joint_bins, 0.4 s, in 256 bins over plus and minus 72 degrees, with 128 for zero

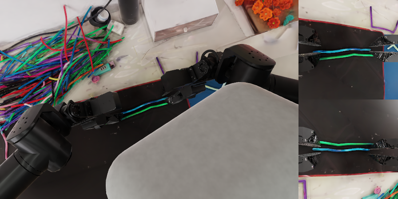R joints -12 -45 49 -128 12 49 57, 270 -63 26, -2 49 -87, 100 3 0, 13. L joints -18 57 -54 -129 3 46 -45, 272 98 25, -1 -49 -87, -100 4 -1, 14. Camera 151 35 868, 15 -5 -99, -32 -95 0

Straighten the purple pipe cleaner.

100 118 138 150 134 76 157 43 84 101 95 150 94 110 86 44
